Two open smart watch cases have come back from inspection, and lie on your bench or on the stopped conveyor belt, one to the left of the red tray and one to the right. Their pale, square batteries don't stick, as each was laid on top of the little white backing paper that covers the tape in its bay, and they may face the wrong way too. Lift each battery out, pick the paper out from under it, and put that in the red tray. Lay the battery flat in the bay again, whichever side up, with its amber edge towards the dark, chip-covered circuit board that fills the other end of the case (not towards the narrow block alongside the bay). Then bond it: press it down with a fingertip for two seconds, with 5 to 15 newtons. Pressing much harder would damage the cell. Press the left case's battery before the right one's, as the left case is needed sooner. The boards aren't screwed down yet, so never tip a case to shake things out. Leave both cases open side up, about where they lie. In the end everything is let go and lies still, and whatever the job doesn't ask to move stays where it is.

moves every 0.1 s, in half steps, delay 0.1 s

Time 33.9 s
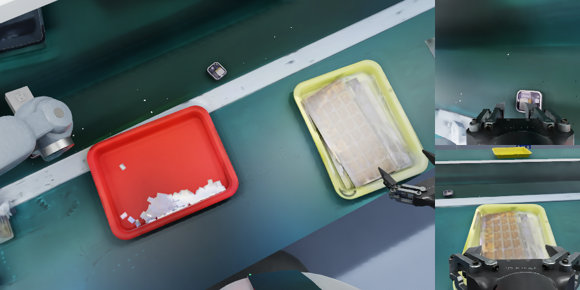C574 R591705301471557577594499535103e607660153 L376731305449586504572540556033e389602245

L506508491
L504508491
L504508491
L504508491
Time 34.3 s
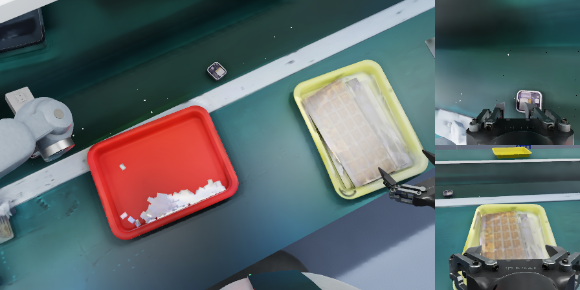C574 R591705301471557577594499535103e607660153 L376731305449586504572540557033e388604244

L504508493
L504508493
L504508493
L504508493
L504508493
L504508493
L504508493
L504508493
L504508493
L504508493
L504508493
L504508493
L504508493
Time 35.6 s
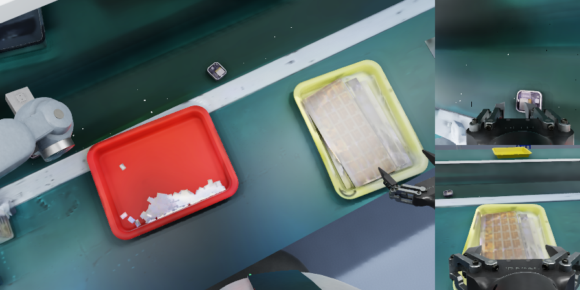C574 R591705301471557577594499535103e607660153 L376731305449586504572540557033e388604244

L504508493
L504508493
L504508493
L504508493
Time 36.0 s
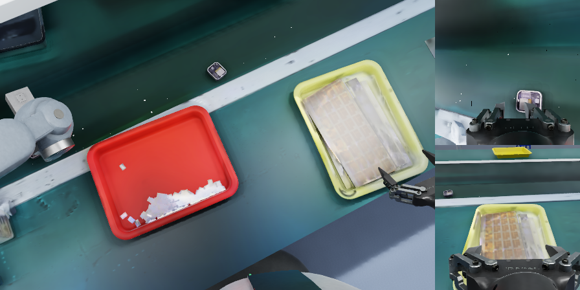C574 R591705301471557577594499535103e607660153 L376731305449586504572540557033e388604244

L504508493
L504508493
L504508493
L504508493
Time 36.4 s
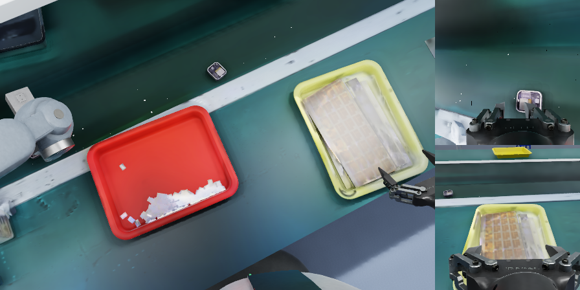C574 R591705301471557577594499535103e607660153 L376731305449586504572540557033e388604244

L504508493
L504508493
L504508493
L504508493
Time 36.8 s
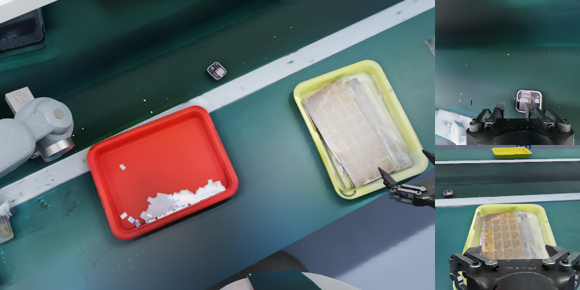C574 R591705301471557577594499535103e607660153 L376731305449586504572540557033e388604244

L504508493
L504508493
L504508493
L503502496
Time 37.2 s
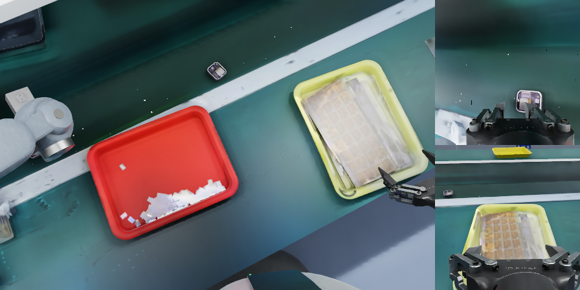C574 R591705301471557577594499535103e607660153 L376731305449586504572540557033e388604244

L502496502
L502490500
L502482500
L504470503505502485500e472504437
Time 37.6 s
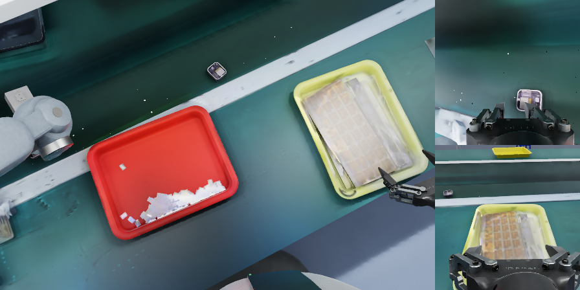C574 R591705301471557577594499535103e607660153 L376730305450586503572541556033e387604241

L505462505512504470500e457510391
L506460501517502465537
L516460499517504465537
L520462494517504465526
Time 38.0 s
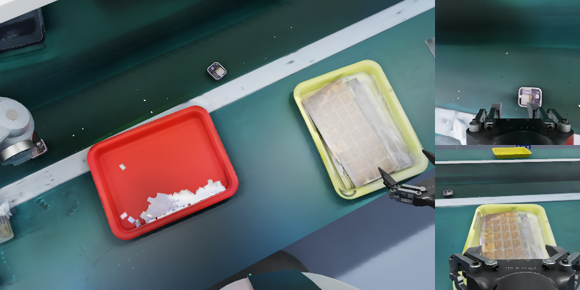C574 R591705301471557577594499535103e607660153 L377725303469594510580521556053e381606223

L520466490517504465508
L513478497510502480500
L503488505505500497500
L502492511
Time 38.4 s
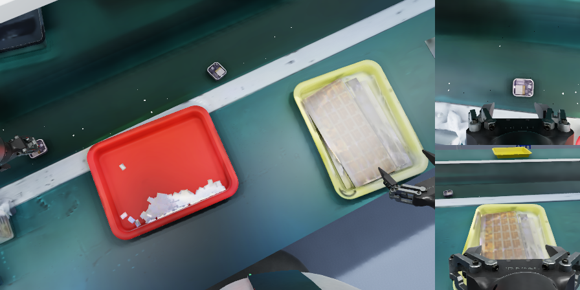C574 R591705301471557577594499535103e607660153 L380721301487598518583501555069e378612205

L501494506
L499494506
L499494506
L499496506
L499498504
